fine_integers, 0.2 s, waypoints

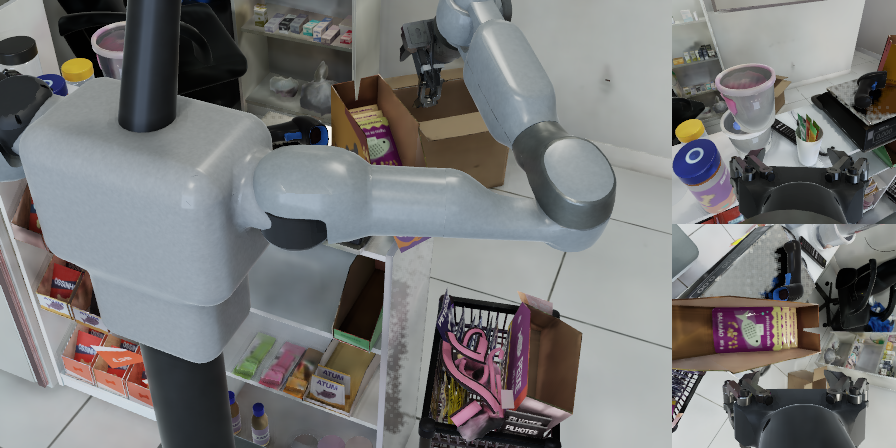R 526 -181 306, 47 44 -76, 56 52 64, 89. L 302 441 241, 76 -33 -57, -41 -91 -2, 89. Camera -754 -606 1094, 70 31 -64, 41 -91 0
52558,-18050,30553,10821,24921,9096,8940,30177,44079,24095,25698,-5697,13619,8940

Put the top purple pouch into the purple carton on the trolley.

52486,-17895,30517,10789,24920,9042,8940,30177,44079,24095,25698,-5697,13619,8940
